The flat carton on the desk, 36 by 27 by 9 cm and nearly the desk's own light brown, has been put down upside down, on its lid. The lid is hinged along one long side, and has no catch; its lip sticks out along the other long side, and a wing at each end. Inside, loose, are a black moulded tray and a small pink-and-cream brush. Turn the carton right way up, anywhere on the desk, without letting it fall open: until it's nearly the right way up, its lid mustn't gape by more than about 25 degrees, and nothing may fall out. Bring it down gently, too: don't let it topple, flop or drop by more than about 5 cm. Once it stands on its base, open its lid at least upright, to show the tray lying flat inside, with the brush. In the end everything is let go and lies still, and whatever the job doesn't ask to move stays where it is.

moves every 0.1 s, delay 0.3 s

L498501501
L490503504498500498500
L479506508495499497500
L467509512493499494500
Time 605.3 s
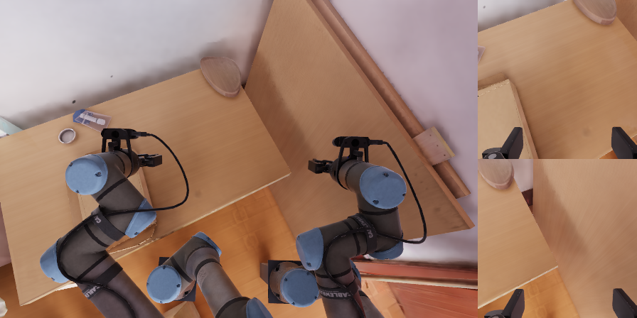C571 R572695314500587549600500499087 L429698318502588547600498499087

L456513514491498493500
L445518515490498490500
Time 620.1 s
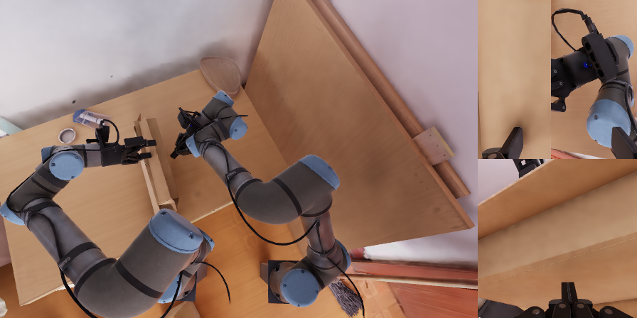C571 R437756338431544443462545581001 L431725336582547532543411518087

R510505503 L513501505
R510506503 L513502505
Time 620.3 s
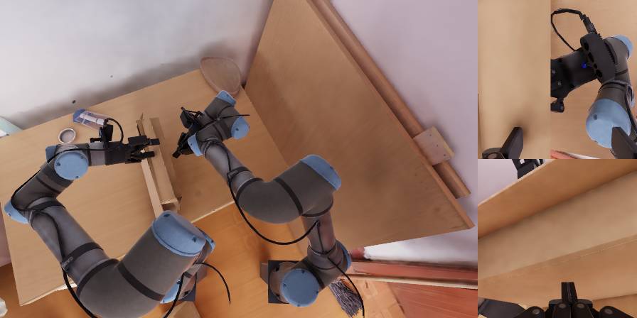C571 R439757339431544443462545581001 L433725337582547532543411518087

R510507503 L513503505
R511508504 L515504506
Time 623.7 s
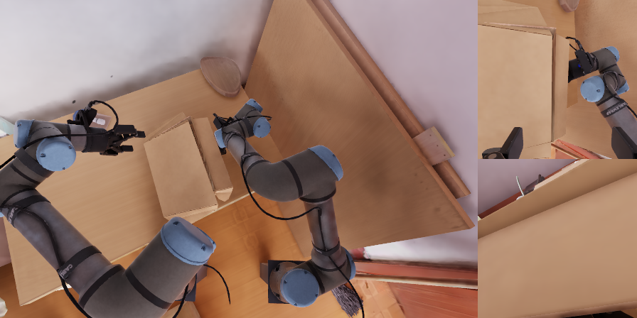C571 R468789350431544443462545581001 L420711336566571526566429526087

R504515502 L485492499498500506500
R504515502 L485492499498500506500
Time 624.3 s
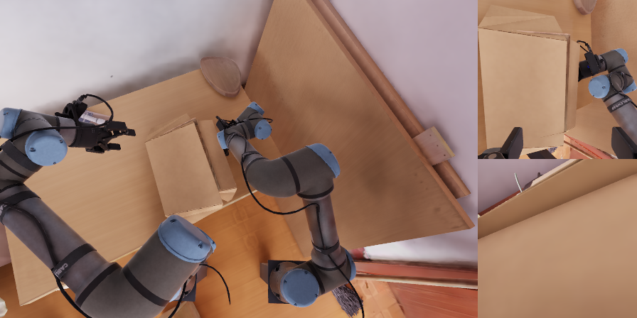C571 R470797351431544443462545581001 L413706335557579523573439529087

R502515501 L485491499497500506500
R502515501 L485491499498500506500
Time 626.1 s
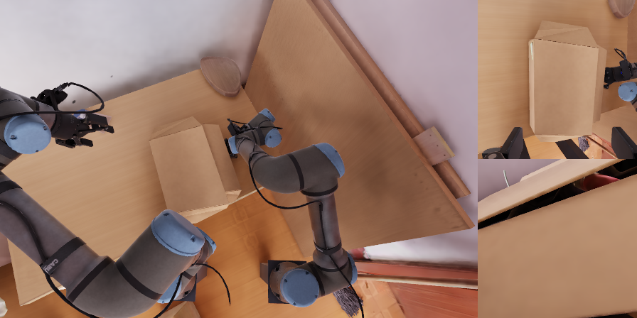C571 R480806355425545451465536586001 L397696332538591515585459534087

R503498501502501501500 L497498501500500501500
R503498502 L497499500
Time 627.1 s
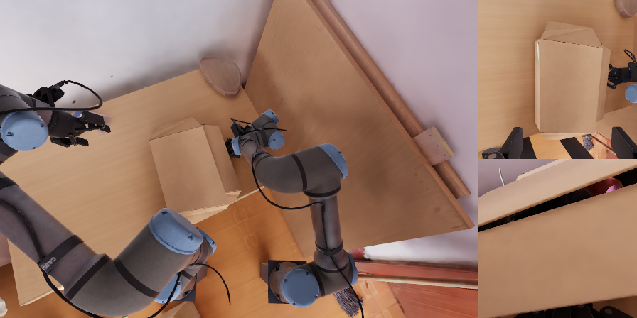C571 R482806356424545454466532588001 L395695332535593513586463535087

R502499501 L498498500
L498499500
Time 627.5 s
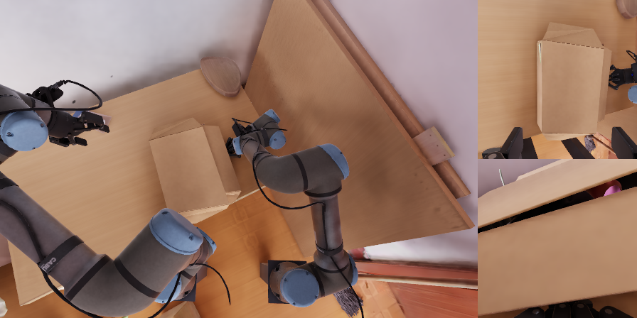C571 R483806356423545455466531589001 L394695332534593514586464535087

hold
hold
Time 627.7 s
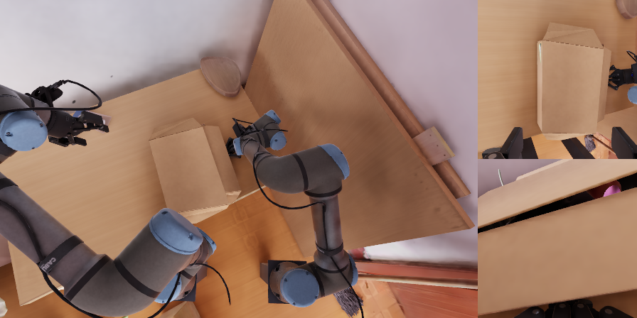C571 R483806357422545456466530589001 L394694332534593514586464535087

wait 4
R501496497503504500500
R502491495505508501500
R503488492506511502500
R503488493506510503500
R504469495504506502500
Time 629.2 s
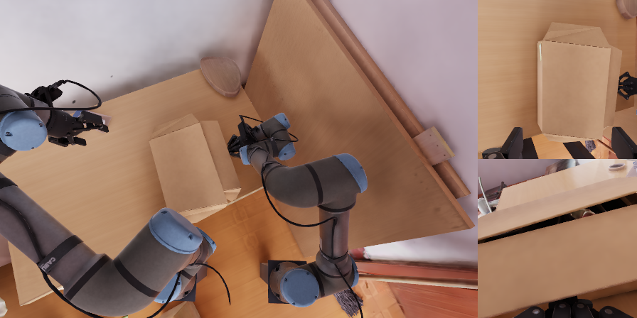C571 R485786354416546470478521595001 L394694332534593514586464535087

R479438493
R473441491
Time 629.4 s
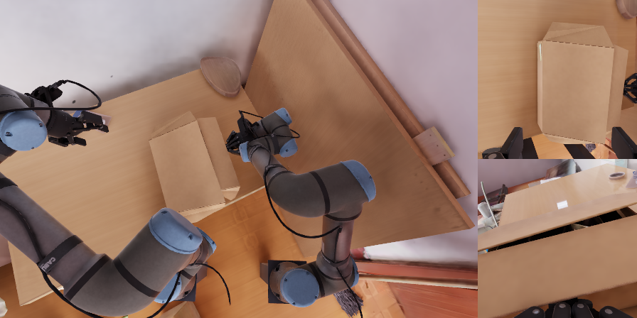C571 R484774353416546470478522595001 L394694332534593514586464535087

R470442490
R465446489
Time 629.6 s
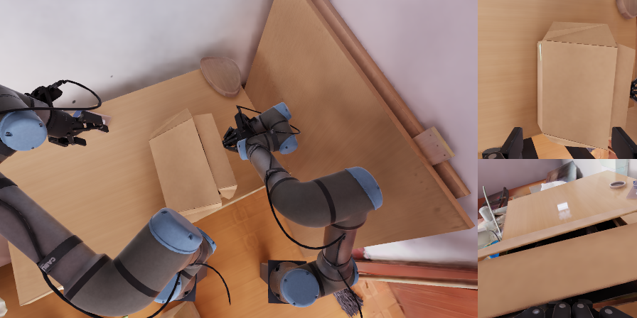C571 R481763352416546470478522595001 L394694332534593514586464535087

R462447488
R458451486
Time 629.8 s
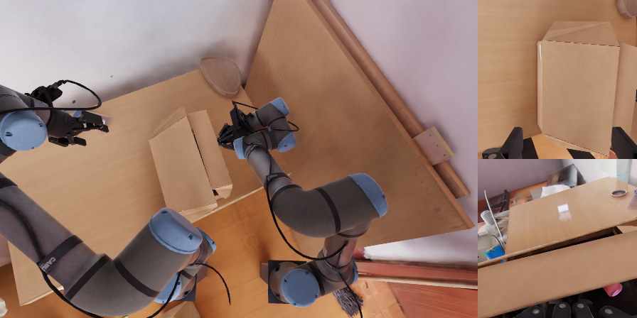C571 R476752350416546470478522595001 L394694332534593514586464535087

R455454485
R451458484
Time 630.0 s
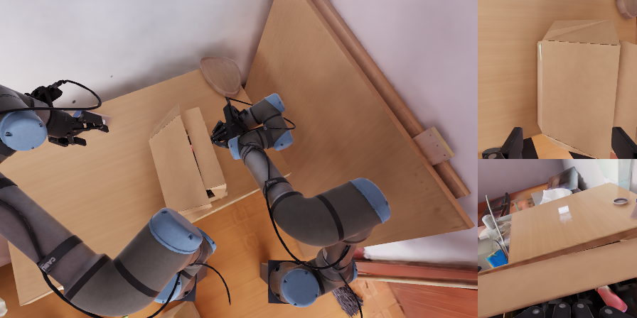C571 R470743348416546470478522595001 L394694332534593514586464535087

R448461483
R461474487
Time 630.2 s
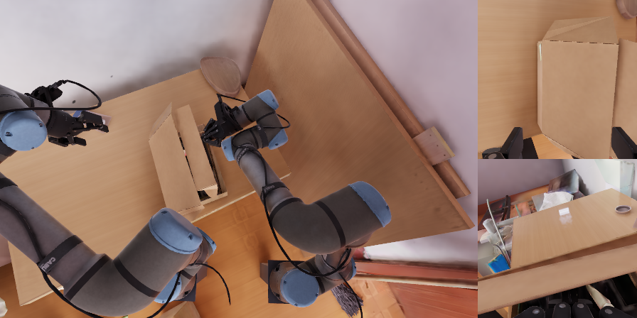C571 R462734346416546470478522595001 L394694332534593514586464535087

R475485491
R485493495
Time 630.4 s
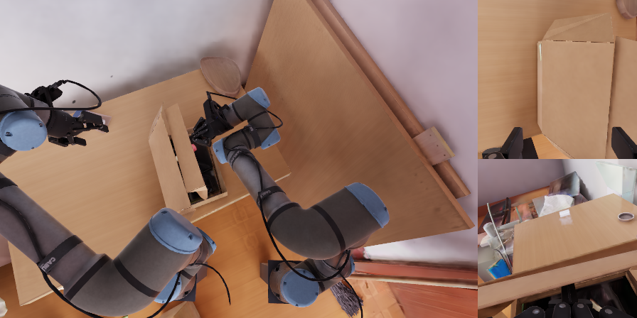C571 R454727343416546470478522595001 L394694332534593514586464535087

R484492495
R485492496
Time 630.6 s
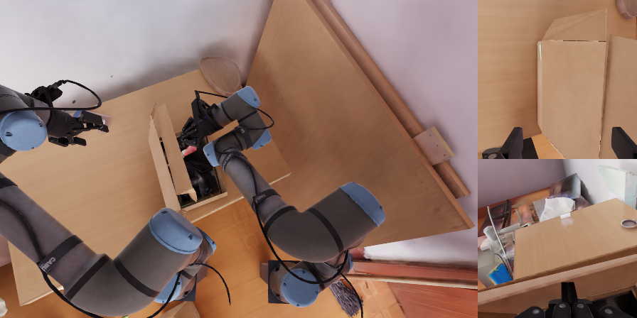C571 R447722340416546470478522595001 L394694332534593514586464535087

R485492496
R486494496
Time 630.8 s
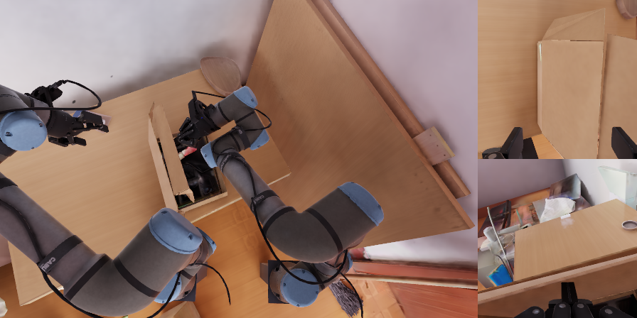C571 R444721339416546470478522595001 L394694332534593514586464535087

R485494495
R485496495
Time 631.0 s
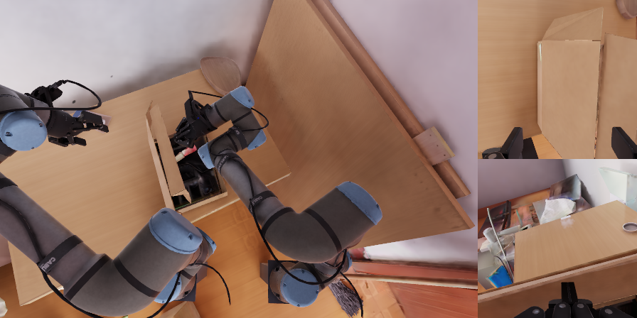C571 R442719338416546471478522595001 L394694332534593514586464535087

R484496495
R484496496
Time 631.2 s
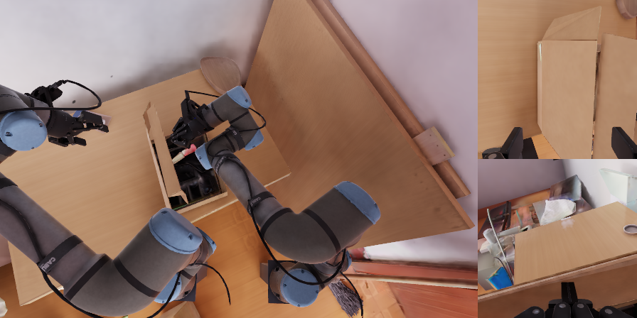C571 R439718337416546471478521595001 L394694332534593514586464535087

R484496496
R484496496
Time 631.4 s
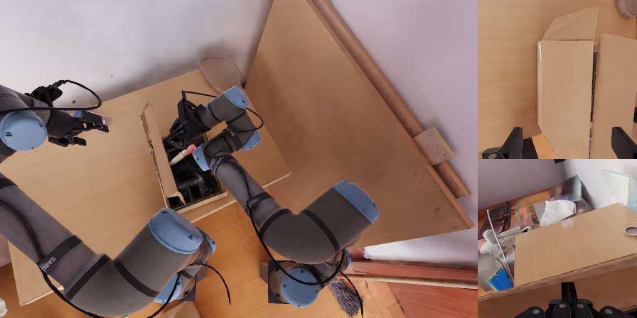C571 R437717336416546471478521595001 L394694332534593514586464535087

R485497496
R485498496
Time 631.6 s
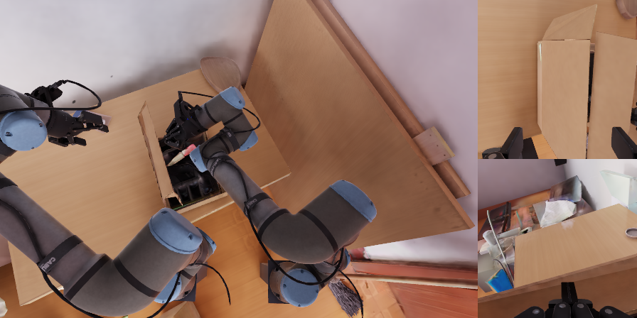C571 R434716335416546471478521595001 L394694332534593514586464535087

R484499495
R483499495
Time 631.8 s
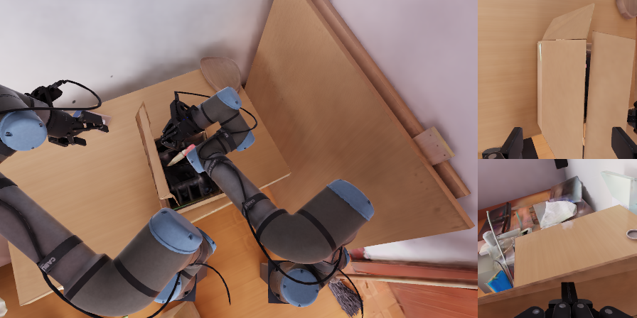C571 R431715335416546471478521595001 L394694332534593514586464535087

R483498495
R484498495
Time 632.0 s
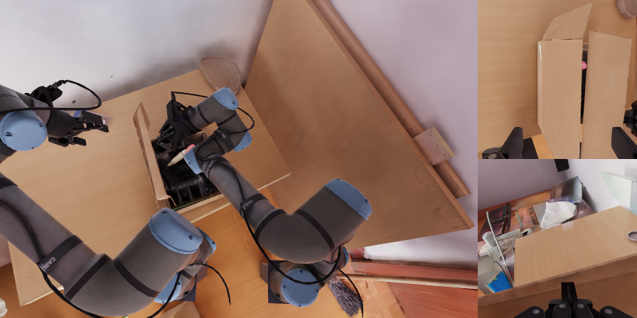C571 R429715334416546471478521595001 L394694332534593514586464535087

R485499495
R486499496
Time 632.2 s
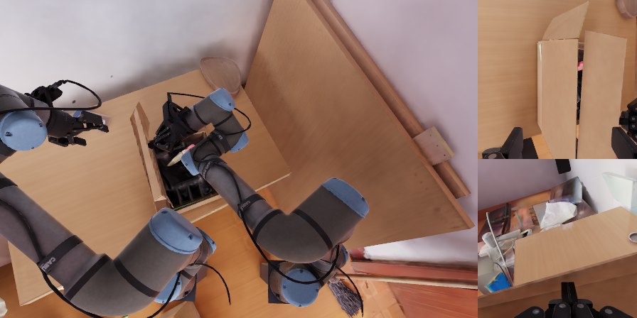C571 R426714333416546471478521595001 L394694332534593514586464535087

R489500498
R490500498
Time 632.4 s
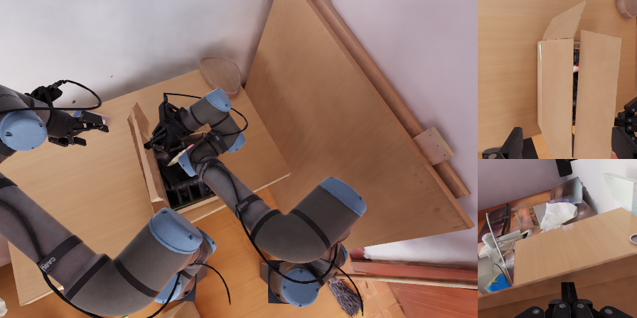C571 R423714332416546471478521595001 L394694332534593514586464535087

R490501498
R489501497
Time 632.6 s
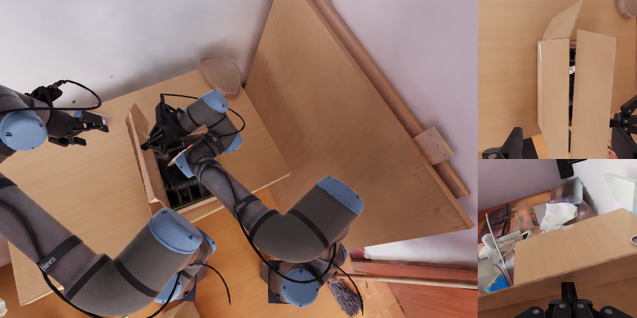C571 R421713331416546471478521595001 L394694332534593514586464535087

R490501497
R491501497
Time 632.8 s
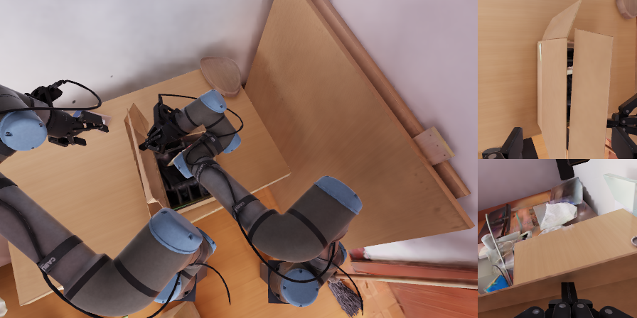C571 R420713330416546471478521595001 L394694332534593514586464535087

R492501498
R492501498
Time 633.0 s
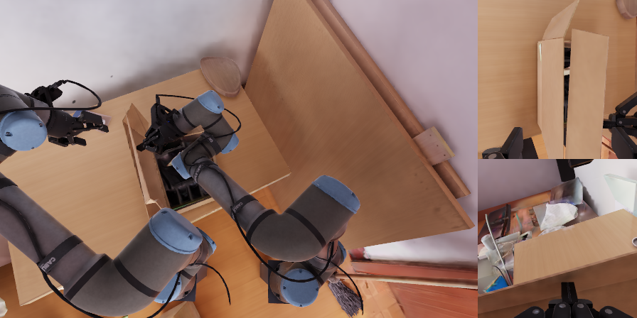C571 R418713330416546471478521595001 L394694332534593514586464535087

R493501499
R493501499
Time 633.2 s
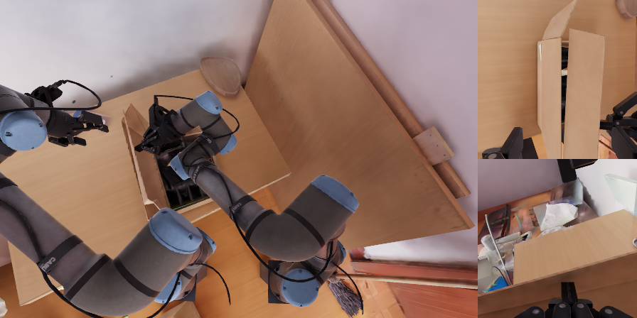C571 R417713329416546471478521595001 L394694332534593514586464535087

R494501499
R495501499
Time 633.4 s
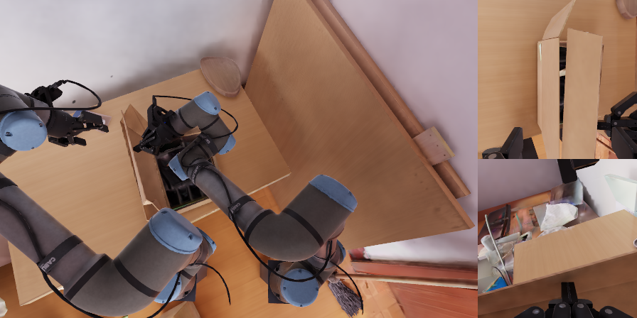C571 R415713329416546471478521595001 L394694332534593514586464535087

R495501499
R495501499
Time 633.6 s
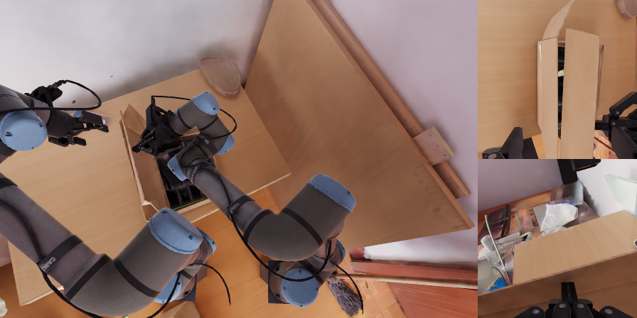C571 R415713329416546471478521595001 L394694332534593514586464535087

R495501499
R496501499
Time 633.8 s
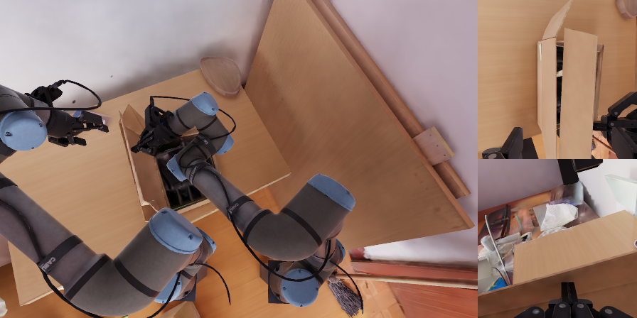C571 R414713328416546471478521595001 L394694332534593514586464535087

R496501500
R496501499
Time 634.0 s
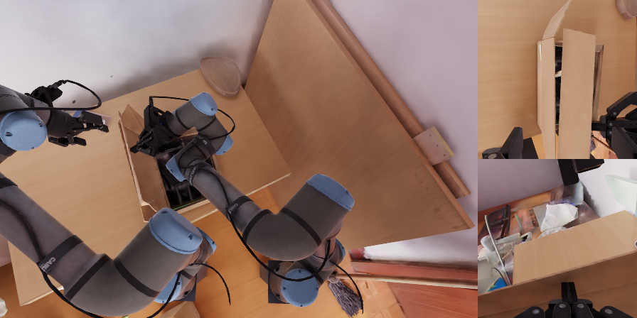C571 R413713328416546471478521595001 L394694332534593514586464535087

R496501500
R496501499
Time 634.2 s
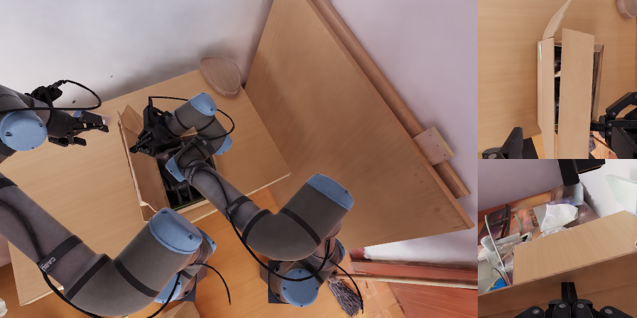C571 R413713328416546471478521595001 L394694332534593514586464535087

R496502500
R496501499
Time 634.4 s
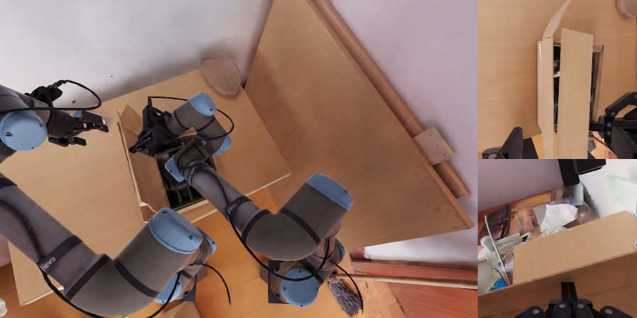C571 R412713328416546471478521595001 L394694332534593514586464535087

R496501499
R496501499
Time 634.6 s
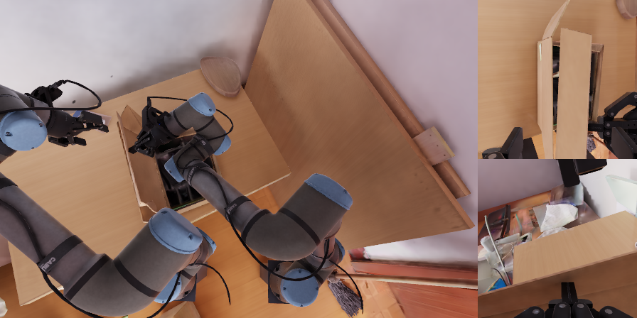C571 R412713328416546471478521595001 L394694332534593514586464535087

R497501500
R497501500
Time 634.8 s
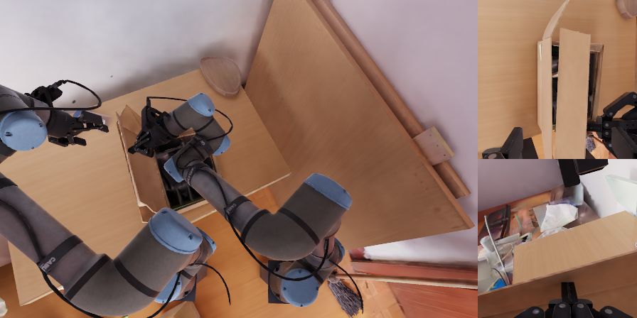C571 R411713328416546471478521595001 L394694332534593514586464535087

R498501500
R498501500
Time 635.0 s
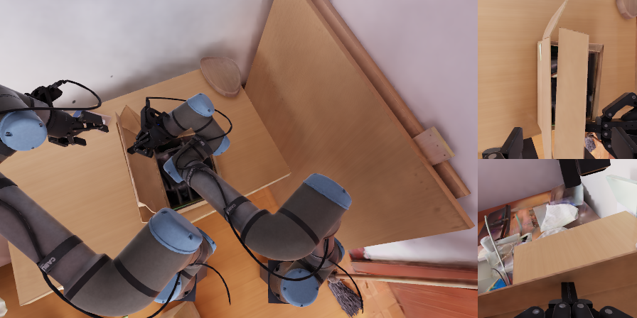C571 R411713327416546471478521595001 L394694332534593514586464535087

hold
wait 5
R514492506
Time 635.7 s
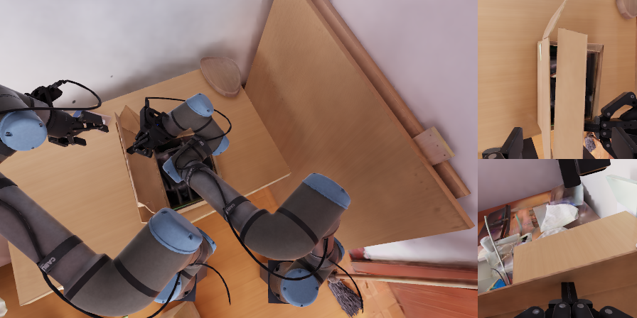C571 R410713327416546471478521595001 L394694332534593514586464535087

R529483511500500498500
R545470516503500491540
R550463517506500484540
R553460518508500480540
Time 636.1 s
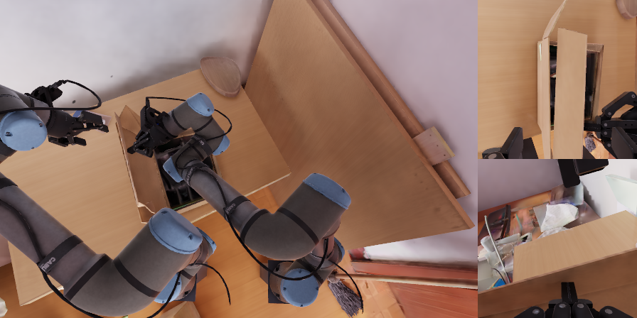C571 R413712328416546470478522595001 L394694332534593514586464535087

R553462518508500480540
R553462518507500480540
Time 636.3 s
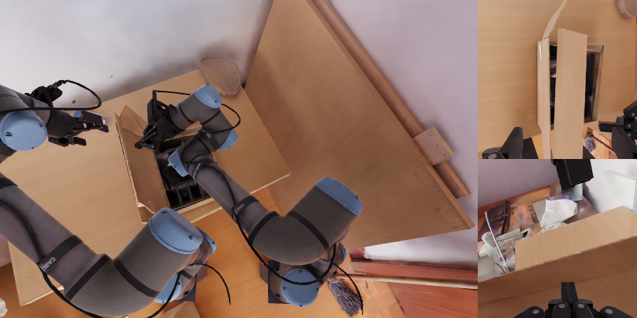C571 R421707331420552471480522596007 L394694332534593514586464535087

R553462518507500480540
R548465516507500481539
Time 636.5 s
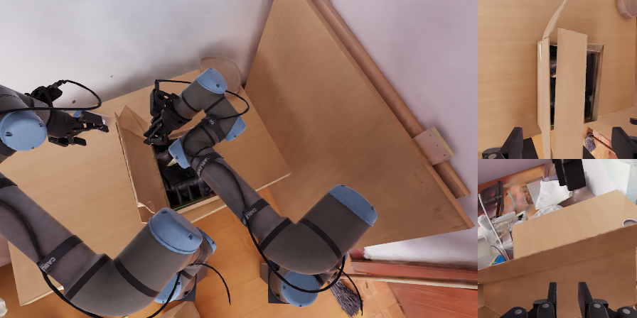C571 R430700335427563474482519597031 L394694332534593514586464535087

R543469514506499483527
R526483509504500490515
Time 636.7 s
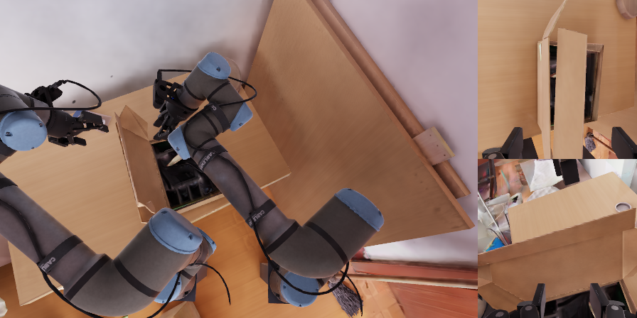C571 R440693338436573477485517597054 L394694332534593514586464535087

R512493505501500496500
hold
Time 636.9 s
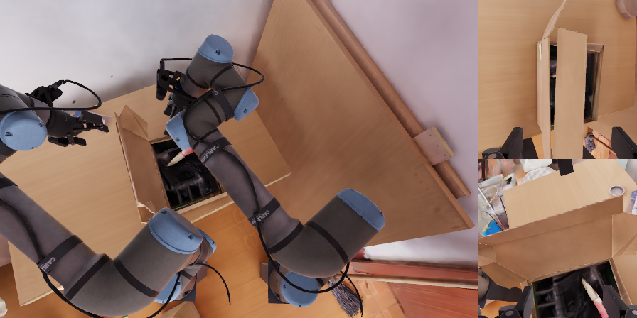C571 R448687341445581481486514598078 L394694332534593514586464535087

hold
hold
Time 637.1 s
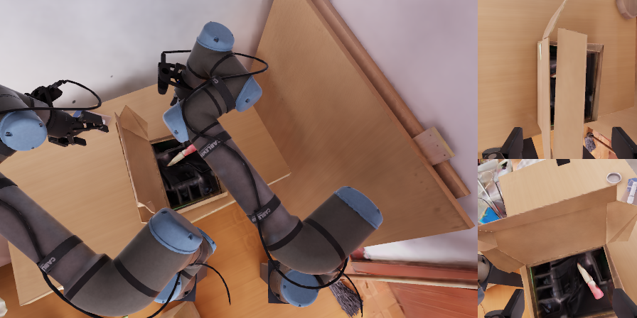C571 R453684343450585482487513598087 L394694332534593514586464535087

hold
hold
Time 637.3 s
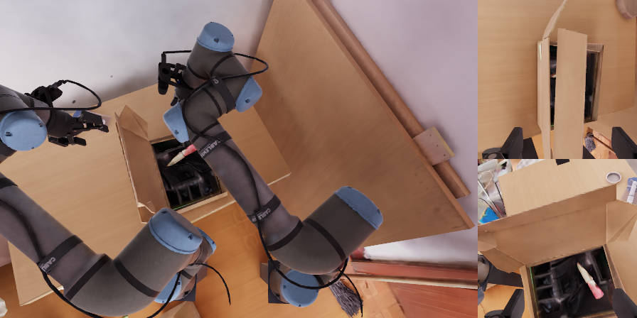C571 R453684343450585482487513598087 L394694332534593514586464535087

hold
hold
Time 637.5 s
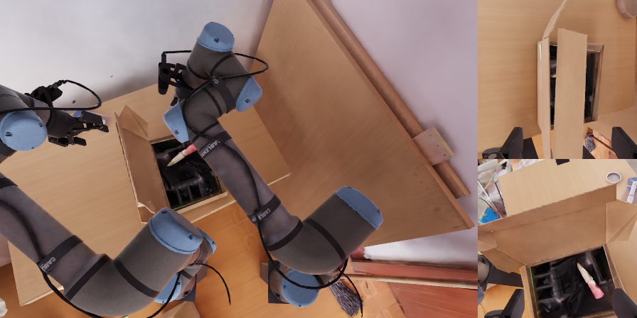C571 R453684343450585482487513598087 L394694332534593514586464535087

hold
hold
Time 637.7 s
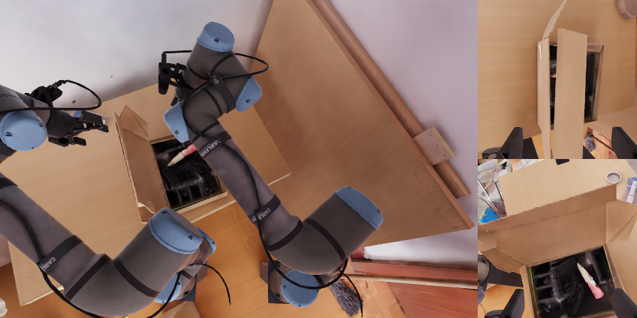C571 R453684343450585482487513598087 L394694332534593514586464535087

hold
hold
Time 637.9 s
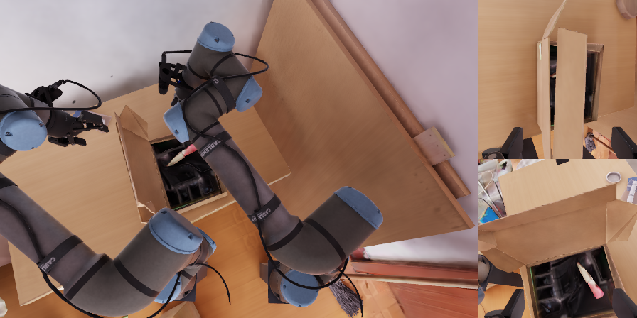C571 R453684343450585482487513598087 L394694332534593514586464535087

hold
hold
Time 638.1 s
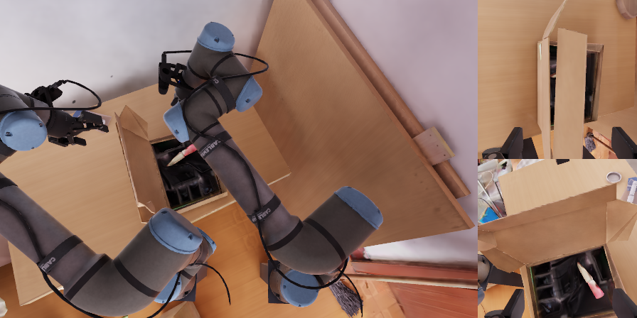C571 R453684343450585482487513598087 L394694332534593514586464535087

hold
hold
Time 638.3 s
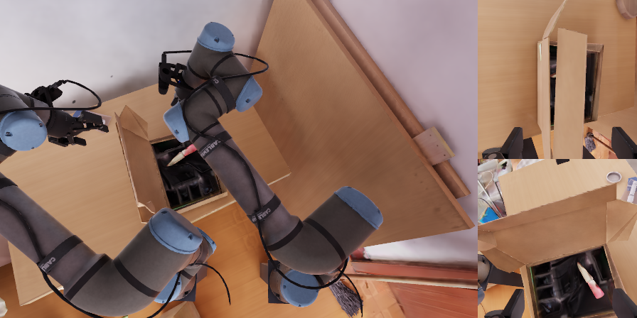C571 R453684343450585482487513598087 L394694332534593514586464535087

done
